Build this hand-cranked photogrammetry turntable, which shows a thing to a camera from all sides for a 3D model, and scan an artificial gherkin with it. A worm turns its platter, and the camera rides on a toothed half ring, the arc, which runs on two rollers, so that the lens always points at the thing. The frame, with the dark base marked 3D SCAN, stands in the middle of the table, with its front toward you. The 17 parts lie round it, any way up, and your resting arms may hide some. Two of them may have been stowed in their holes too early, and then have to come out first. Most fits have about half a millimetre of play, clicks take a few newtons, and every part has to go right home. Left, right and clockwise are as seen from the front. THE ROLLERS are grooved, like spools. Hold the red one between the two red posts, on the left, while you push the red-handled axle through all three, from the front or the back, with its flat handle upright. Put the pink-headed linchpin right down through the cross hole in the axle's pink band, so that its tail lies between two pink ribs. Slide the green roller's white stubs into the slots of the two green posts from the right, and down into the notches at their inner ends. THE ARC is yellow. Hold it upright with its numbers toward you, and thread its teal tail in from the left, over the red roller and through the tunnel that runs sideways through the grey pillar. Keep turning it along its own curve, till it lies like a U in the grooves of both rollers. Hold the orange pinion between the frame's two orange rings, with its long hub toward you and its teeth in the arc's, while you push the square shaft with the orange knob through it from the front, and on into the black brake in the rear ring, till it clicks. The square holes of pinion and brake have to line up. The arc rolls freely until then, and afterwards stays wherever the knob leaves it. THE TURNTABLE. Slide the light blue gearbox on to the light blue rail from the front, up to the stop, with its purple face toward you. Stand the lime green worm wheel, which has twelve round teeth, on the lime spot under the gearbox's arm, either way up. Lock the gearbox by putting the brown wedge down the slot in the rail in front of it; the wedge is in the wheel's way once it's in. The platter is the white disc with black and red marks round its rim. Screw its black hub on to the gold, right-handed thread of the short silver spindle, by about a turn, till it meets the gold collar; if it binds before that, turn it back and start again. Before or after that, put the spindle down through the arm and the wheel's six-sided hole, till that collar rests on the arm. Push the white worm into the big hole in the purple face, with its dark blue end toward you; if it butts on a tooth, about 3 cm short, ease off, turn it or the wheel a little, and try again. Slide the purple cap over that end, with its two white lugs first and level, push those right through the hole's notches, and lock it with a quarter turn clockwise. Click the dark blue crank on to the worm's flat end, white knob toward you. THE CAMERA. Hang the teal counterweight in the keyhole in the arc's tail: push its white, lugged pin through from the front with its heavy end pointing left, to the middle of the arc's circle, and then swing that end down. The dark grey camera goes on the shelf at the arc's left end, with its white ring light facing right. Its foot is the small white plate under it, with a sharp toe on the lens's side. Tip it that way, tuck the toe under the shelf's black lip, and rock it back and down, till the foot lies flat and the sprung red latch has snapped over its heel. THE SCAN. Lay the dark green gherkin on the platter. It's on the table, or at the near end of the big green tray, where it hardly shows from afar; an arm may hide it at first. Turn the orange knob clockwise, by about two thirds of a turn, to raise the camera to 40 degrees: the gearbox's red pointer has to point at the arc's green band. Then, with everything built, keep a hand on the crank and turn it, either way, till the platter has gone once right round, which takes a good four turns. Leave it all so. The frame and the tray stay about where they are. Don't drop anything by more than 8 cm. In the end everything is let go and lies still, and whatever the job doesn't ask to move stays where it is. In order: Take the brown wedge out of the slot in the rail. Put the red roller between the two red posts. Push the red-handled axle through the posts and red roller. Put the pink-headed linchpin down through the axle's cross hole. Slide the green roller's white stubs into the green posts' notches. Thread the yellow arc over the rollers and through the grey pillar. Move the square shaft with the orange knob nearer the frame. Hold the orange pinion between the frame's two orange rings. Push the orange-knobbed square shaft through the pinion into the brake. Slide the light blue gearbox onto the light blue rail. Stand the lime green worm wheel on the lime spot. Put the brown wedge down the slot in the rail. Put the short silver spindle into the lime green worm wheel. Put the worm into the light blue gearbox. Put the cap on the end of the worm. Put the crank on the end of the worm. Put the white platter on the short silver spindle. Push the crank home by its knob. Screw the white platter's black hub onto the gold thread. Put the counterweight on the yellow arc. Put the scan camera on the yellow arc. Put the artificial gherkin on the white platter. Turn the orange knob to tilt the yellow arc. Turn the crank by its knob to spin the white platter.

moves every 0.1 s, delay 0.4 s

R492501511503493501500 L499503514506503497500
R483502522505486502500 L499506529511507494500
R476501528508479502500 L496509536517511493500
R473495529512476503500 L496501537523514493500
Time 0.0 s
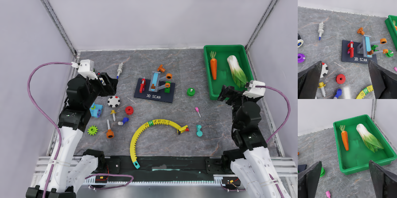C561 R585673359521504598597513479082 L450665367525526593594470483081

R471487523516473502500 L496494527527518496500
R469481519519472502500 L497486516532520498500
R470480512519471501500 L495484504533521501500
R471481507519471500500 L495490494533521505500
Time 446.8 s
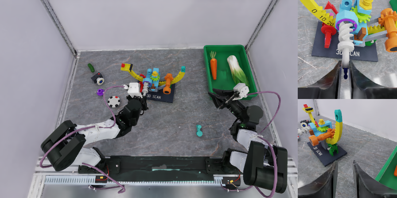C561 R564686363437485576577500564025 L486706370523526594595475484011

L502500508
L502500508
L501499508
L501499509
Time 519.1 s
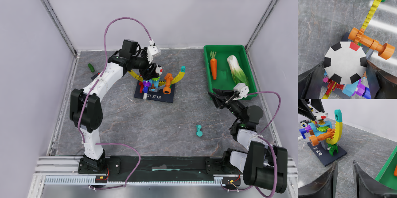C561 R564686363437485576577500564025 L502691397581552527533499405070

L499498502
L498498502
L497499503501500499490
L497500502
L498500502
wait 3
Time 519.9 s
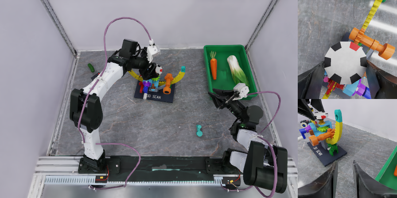C561 R564686363437485576577500564025 L501690397581552528533499406070

L501501500
L501502500
L501503500501500499490
L501505501
L500506501
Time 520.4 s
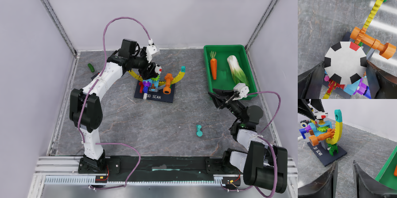C561 R564686363437485576577500564025 L501690397581552528533499406070

L500507500
L500506500
L500507499
L500507499
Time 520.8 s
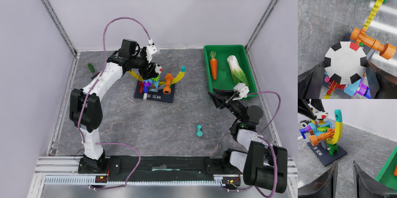C561 R564686363437485576577500564025 L501691398581551528533500406070

L500508499
L500507499
L500507499
L500507499
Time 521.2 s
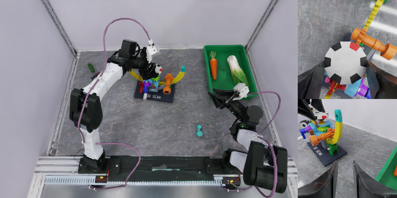C561 R564686363437485576577500564025 L501691398581551528533500406070

L500506499
L500505499
L499505499
L499505499
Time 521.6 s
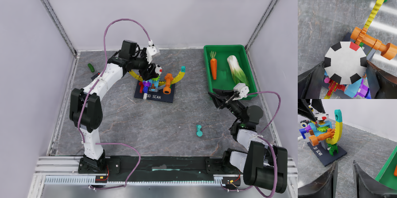C561 R564686363437485576577500564025 L501692398582550528533500406070

L499505500
L499504500
L500500500500500500490
hold
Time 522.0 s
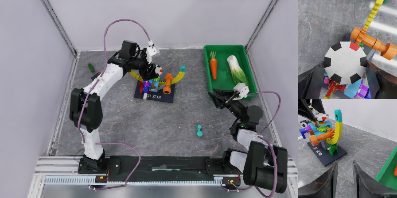C561 R564686363437485576577500564025 L502692397582550528533499405070

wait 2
R497483514499498501521
R494466528498496502521
R484452540495497507515
R473451542491498512500
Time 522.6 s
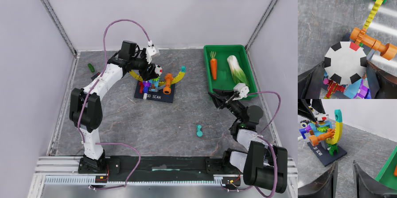C561 R564686363437485576577500564025 L502692397583549528533499405070

R465469533485501517500
R465482528481504518500
R469490524481507517500
R468492520482509517500
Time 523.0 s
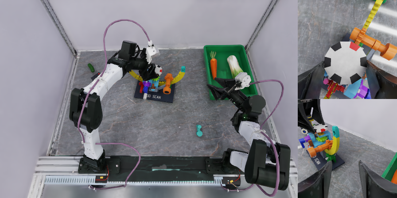C561 R560671372434481572574499567045 L502692397583549528533499405070

R466493517483510517500
R470495514485510515500
R470497511485511515500
R469498508485512516500
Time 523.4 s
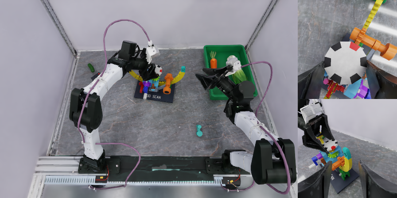C561 R547666378436482575572520566045 L502692397583549528533499405070

R471498505486511514500
R470500501486511514500
R472501499486513514500
R472502497488512513500
